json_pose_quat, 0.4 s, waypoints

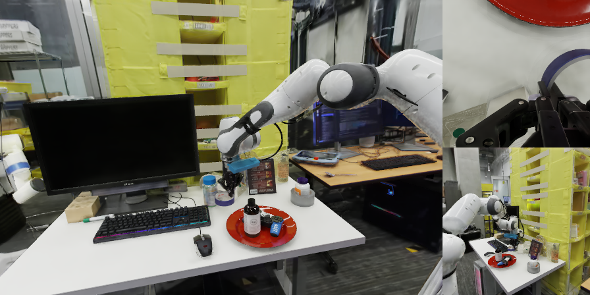R 726 91 68, 2 1 -100, 0 100 1, 8. Camera 17 614 521, 80 -54 -26, -58 -82 -6
{"arm": {"position": [0.726, 0.091, 0.068], "rotation": [0.008, -0.001, 1.000, 0.004], "gripper": 0.008}}

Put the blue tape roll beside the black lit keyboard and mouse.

{"arm": {"position": [0.688, 0.244, 0.145], "rotation": [-0.001, 0.040, 0.999, 0.001], "gripper": 0.000}}
